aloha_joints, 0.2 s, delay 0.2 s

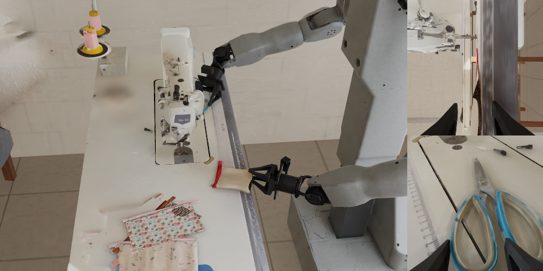R joints -4 -29 13 75 -9 -1 53, 584 -226 13, 46 77 -44, 86 -51 -1, 54. L joints -10 40 -36 -87 -59 3 -34, 473 190 7, 89 -46 0, 0 0 -100, 35. Torso joints -240. Base. Camera 762 1348 1129, -9 -77 -63, -99 11 0
[-0.175, 0.696, -0.626, -1.520, -1.034, 0.049, -0.587, 0.39, -0.076, -0.511, 0.224, 1.315, -0.165, -0.015, 0.923, 0.60, -0.240, 0.000, 0.000, 0.000]

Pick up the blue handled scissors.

[-0.172, 0.692, -0.626, -1.517, -1.034, 0.047, -0.585, 0.40, -0.077, -0.505, 0.228, 1.320, -0.158, -0.026, 0.914, 0.62, -0.240, 0.000, 0.000, 0.000]
